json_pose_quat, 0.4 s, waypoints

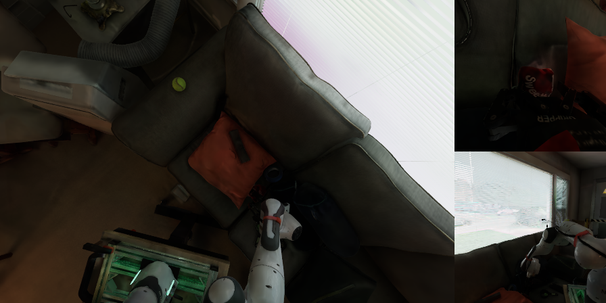R 419 -390 46, 22 44 -87, 42 76 49, 89. Camera 556 -174 1133, 7 2 -100, 24 -97 0
{"arm": {"position": [0.419, -0.390, 0.046], "rotation": [0.056, 0.239, 0.937, 0.248], "gripper": 0.089}}

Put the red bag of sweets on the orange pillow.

{"arm": {"position": [0.426, -0.389, 0.030], "rotation": [0.059, 0.242, 0.940, 0.234]}}
